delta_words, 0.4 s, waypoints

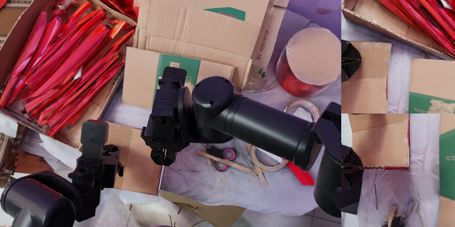R -16 1106 126, -6 93 -35, 98 0 -17, 3. L -140 1146 148, 13 88 45, 98 -5 -17, 0. Camera 1177, 0 98 20, 100 0 0

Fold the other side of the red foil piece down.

R right 0 tipaway 0 close 3 L left 2 down 3 tipaway 0
